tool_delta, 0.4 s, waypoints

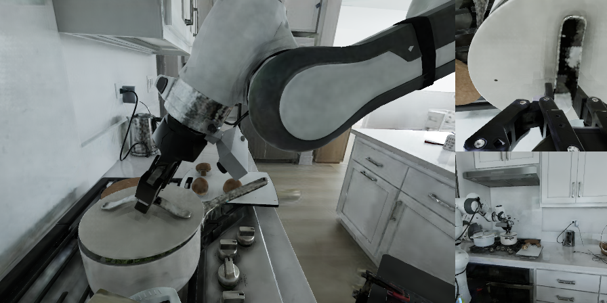R -128 220 326, -46 88 4, -10 0 -100, 22. Camera 408, 2 35 94, 100 -5 0

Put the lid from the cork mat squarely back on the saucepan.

R502502511500502500478
